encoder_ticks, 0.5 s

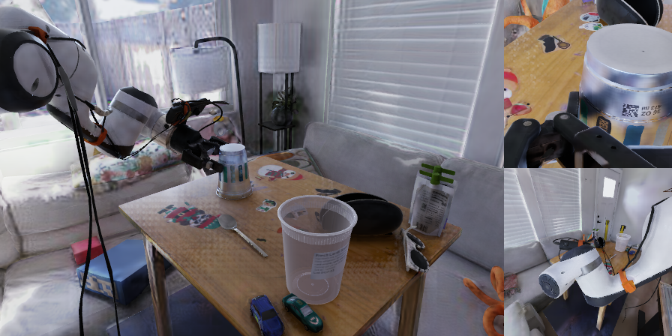R joints 40 33 -6 -88 -63 89 -55, 646 160 80, 32 -89 -33, -94 -34 0, 77. Camera 133 -449 392, 65 66 -38, 71 -71 -3
2508,2427,1979,1042,1337,3061,1426,77

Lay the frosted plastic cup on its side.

2511,2411,1989,1057,1360,3057,1406,89
